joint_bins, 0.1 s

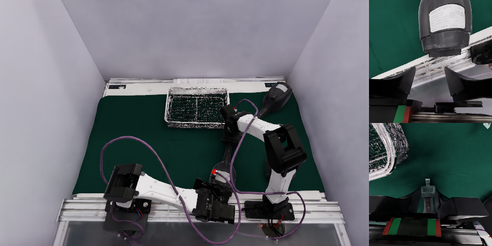R joints 26 107 68 -40 11 40, 315 -162 17, 25 -9 -97, -26 -97 2, 39. L joints -98 102 73 -53 -37 -75, 24 -46 81, 58 -19 -79, -34 -94 -2, 86. Camera -172 13 964, 54 6 -84, 5 -100 -4

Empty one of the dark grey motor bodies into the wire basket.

128 128 128 128 127 128 0 128 129 128 128 128 129 255
